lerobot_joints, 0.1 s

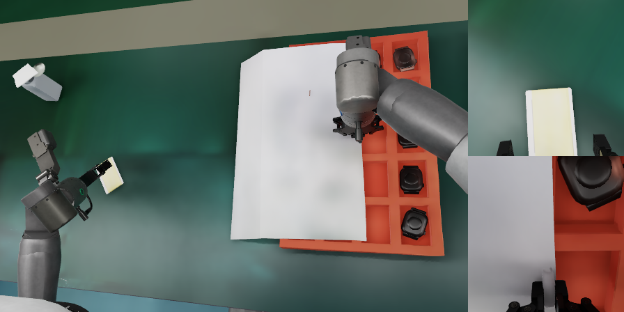R joints 65 39 -85 -83 143 45 -67, 449 -172 75, 7 2 -100, 6 -100 -1, 9. L joints 17 21 -13 -117 -73 51 62, 354 420 78, 47 33 -82, 58 -82 0, 66. Camera 153 -188 870, 28 31 -91, 10 -95 -29
{"right_j1.pos": 64.9, "right_j2.pos": 38.6, "right_j3.pos": -85.3, "right_j4.pos": -82.8, "right_j5.pos": 143.3, "right_j6.pos": 44.9, "right_j7.pos": -66.6, "right_grip.pos": 12, "left_j1.pos": 17.4, "left_j2.pos": 21.1, "left_j3.pos": -12.8, "left_j4.pos": -117.2, "left_j5.pos": -73.0, "left_j6.pos": 51.3, "left_j7.pos": 62.4, "left_grip.pos": 91}

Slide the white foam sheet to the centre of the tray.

{"right_j1.pos": 66.3, "right_j2.pos": 40.4, "right_j3.pos": -84.8, "right_j4.pos": -84.7, "right_j5.pos": 146.1, "right_j6.pos": 45.2, "right_j7.pos": -68.9, "right_grip.pos": 0, "left_j1.pos": 17.4, "left_j2.pos": 21.1, "left_j3.pos": -12.8, "left_j4.pos": -117.2, "left_j5.pos": -73.0, "left_j6.pos": 51.3, "left_j7.pos": 62.4, "left_grip.pos": 91}
